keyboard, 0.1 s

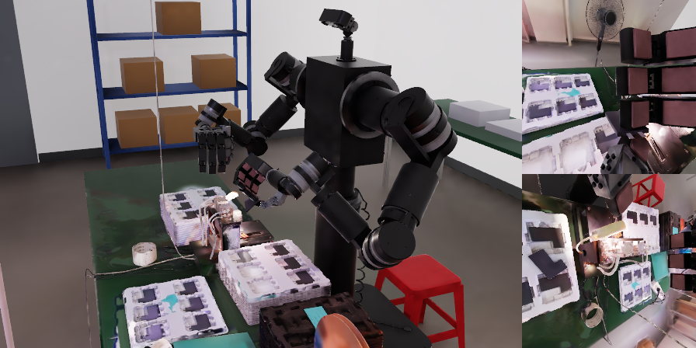R -153 651 1880, 84 33 -43, -51 22 -83, 94, tips -33 88 163, 17 185 206, 13 210 182, 14 230 153. L -37 677 1586, 18 85 49, 86 11 -50, 0, tips -15 -100 156, -25 -91 114, -29 -107 88, -27 -124 63. Camera 985, 0 34 94, 100 0 0

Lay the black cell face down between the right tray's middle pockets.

R> a5 r2 s14 L> a10 r5 w18 k1 e1 j5
